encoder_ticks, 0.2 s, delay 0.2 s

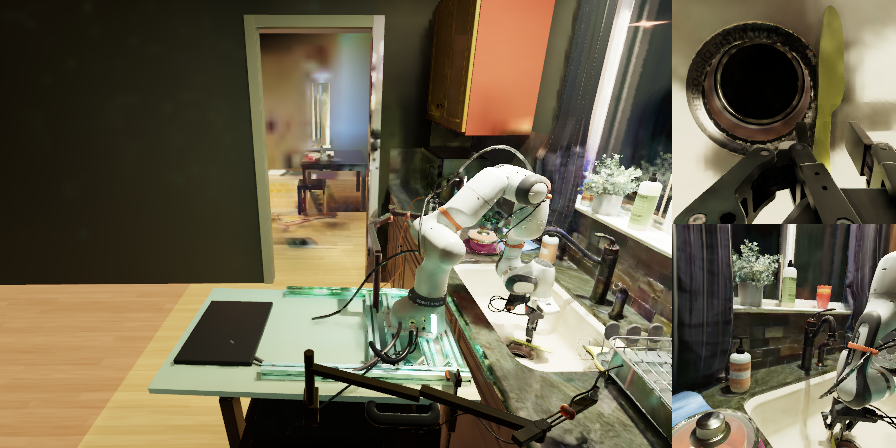R joints 15 42 2 -137 23 183 27, 445 114 -187, 4 3 -100, 55 83 5, 33. Camera -285 -1168 781, -4 93 -36, 100 5 0
2223,2526,2076,493,2306,4128,2359,33

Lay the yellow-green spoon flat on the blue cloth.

2197,2583,2090,538,2292,4145,2339,34
